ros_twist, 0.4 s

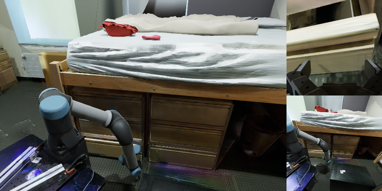R 625 8 175, 51 41 -76, 34 -90 -26, 85. Camera -354 -686 1432, 75 46 -48, 52 -85 0

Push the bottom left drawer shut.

twist: {linear: {x: 0.028, y: 0.012, z: 0.000}, angular: {x: 0.00, y: 0.00, z: 0.00}}
gripper: {position: 0.085}
